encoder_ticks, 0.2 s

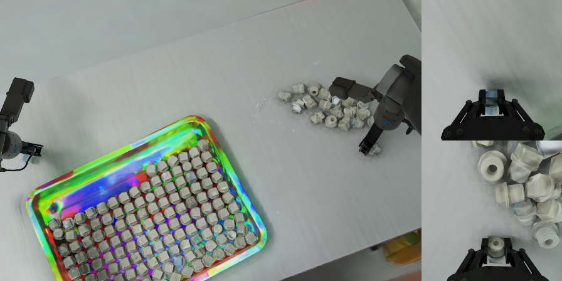R joints 76 38 -115 -47 49 46 47, 459 -398 17, -9 -1 -100, 64 -76 -5, 23. L joints -74 39 109 -46 -84 43 -11, 573 372 38, 28 0 -96, -33 -94 -10, 17. Camera 108 33 1162, 35 -6 -94, -17 -99 0
2909,2481,739,1516,2606,2574,2581,23,1206,2491,3288,1530,1090,2540,1923,17

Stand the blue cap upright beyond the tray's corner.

2909,2481,739,1516,2606,2574,2581,0,1180,2504,3343,1519,1182,2486,1813,0
